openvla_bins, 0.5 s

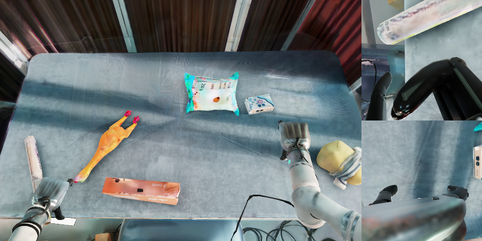R 339 75 794, 4 39 92, 10 -92 39, 98, tips -1 72 137, -7 157 143, -16 79 91, -33 80 77, -49 79 65. L -390 271 798, 3 57 82, -5 -82 57, 98, tips -9 70 143, -4 155 150, 11 78 90, 26 80 78, 42 87 67. Camera 863, -3 -46 -88

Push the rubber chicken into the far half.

128 128 128 128 128 128 253 128 128 128 128 128 128 128 128 128 128 128 128 128 128 128 127 135 135 128 137 144 255 128 128 128 128 128 128 128 128 128 128 128 128 128 128 128
